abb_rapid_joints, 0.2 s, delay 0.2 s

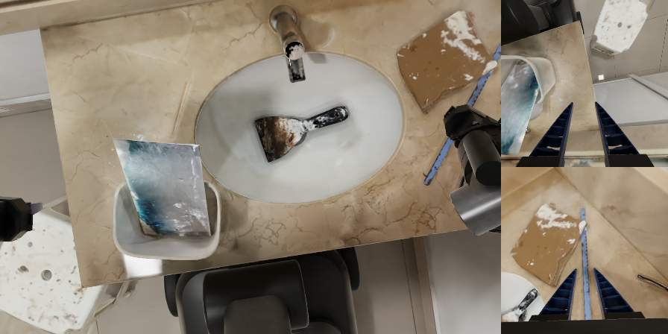R joints 4 -55 12 -112 -18 69 -21, 328 -435 30, 39 -30 -87, -61 -79 0, 31. L joints -49 95 -54 -120 -87 -69 62, 296 322 177, -1 -8 -100, 20 98 -8, 40. Camera 317 -42 831, -2 2 -100, -15 -99 -2
T_ROB_R: MoveAbsJ [4.4,-54.7,12.3,-111.9,-17.9,68.8,-20.9], vmax, fine, tool0;
T_ROB_R: g_MoveTo 31.2;
T_ROB_L: MoveAbsJ [-49.0,95.1,-53.9,-120.0,-87.0,-68.6,62.4], vmax, fine, tool0;
T_ROB_L: g_MoveTo 40.0;

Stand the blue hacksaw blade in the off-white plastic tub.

T_ROB_R: MoveAbsJ [5.4,-54.5,12.9,-111.7,-17.1,67.2,-21.2], vmax, fine, tool0;
T_ROB_R: g_MoveTo 29.8;
T_ROB_L: g_MoveTo 40.6;
